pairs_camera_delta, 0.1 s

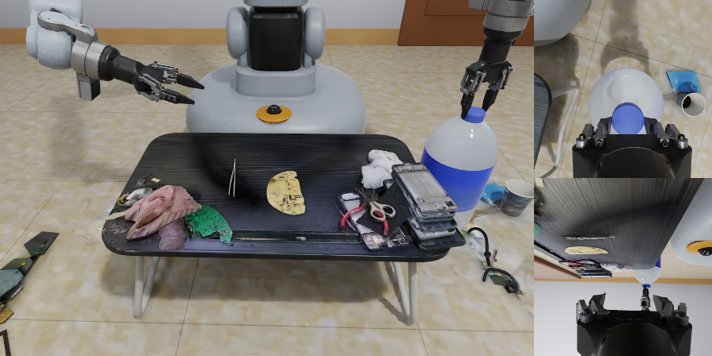R -148 -175 764, 95 31 9, 12 -59 80, 74. L 477 -151 845, 4 79 61, 97 -18 18, 49. Camera 716, -1 -81 -59

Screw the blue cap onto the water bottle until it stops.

R: position x=+0 y=+0 z=+0 grip=+1 | L: rotation rx=+0.0 ry=+0.1 rz=+0.1 grip=-3
